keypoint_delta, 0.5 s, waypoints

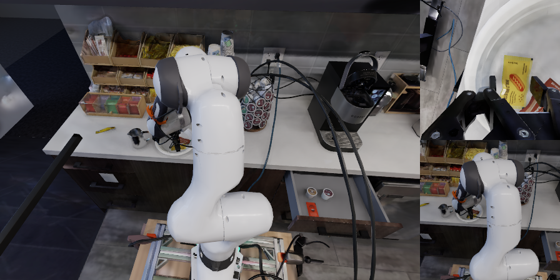R -172 832 708, 1 100 -1, -24 1 97, 49. Camera 852, 0 74 67, 100 0 0

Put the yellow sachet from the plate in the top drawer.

R498507505487501544508499461
